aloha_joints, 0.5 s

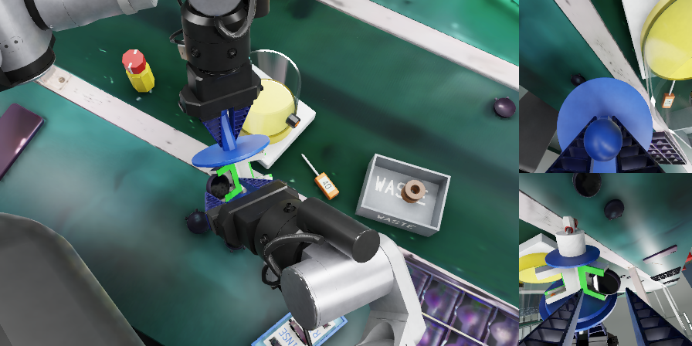R joints -46 -31 48 -110 -66 61 83, 286 122 163, -3 68 -73, -95 20 24, 56. L joints -50 53 -32 -85 88 100 -22, 344 193 149, -25 -28 -93, 95 -25 -19, 22. Camera 188 -68 869, 21 24 -95, 75 -66 0
[-0.866, 0.921, -0.552, -1.478, 1.533, 1.737, -0.382, 0.21, -0.795, -0.537, 0.836, -1.914, -1.158, 1.068, 1.455, 0.54]

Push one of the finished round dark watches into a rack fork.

[-0.866, 0.921, -0.552, -1.478, 1.533, 1.737, -0.382, 0.00, -0.786, -0.553, 0.835, -1.999, -1.159, 1.098, 1.512, 0.02]
